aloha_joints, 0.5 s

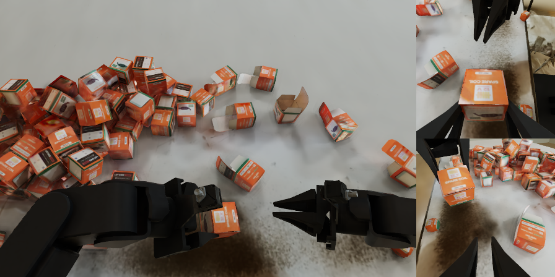R joints -38 27 43 -63 -34 54 9, 497 -67 115, 24 90 -37, 97 -26 -1, 16. L joints 42 -26 -42 71 44 -59 -44, 475 65 140, 10 -74 -67, -99 -10 -4, 47. Camera 361 88 579, 53 -5 -84, -4 -100 4
[0.738, -0.455, -0.737, 1.240, 0.775, -1.031, -0.765, 0.47, -0.665, 0.463, 0.754, -1.095, -0.588, 0.949, 0.163, 0.16]

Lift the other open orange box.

[0.338, -0.434, -0.441, 1.399, 0.421, -0.422, -0.408, 0.41, -0.543, 0.390, 0.660, -1.152, -0.552, 0.447, 0.374, 0.17]
